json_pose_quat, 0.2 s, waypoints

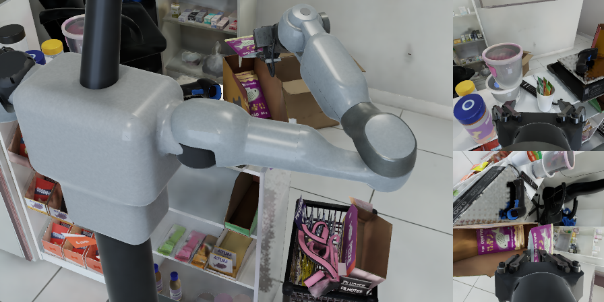R 484 -143 331, 57 53 -63, 46 42 78, 16. L 302 441 241, 76 -33 -57, -41 -91 -2, 89. Camera -754 -606 1094, 70 31 -64, 41 -91 0
{"right": {"position": [0.484, -0.143, 0.331], "rotation": [0.173, 0.363, 0.826, 0.395], "gripper": 0.016}, "left": {"position": [0.302, 0.441, 0.241], "rotation": [0.089, 0.864, -0.191, 0.458], "gripper": 0.089}}

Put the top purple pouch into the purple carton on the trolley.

{"right": {"position": [0.484, -0.144, 0.334], "rotation": [0.173, 0.360, 0.829, 0.391], "gripper": 0.007}}
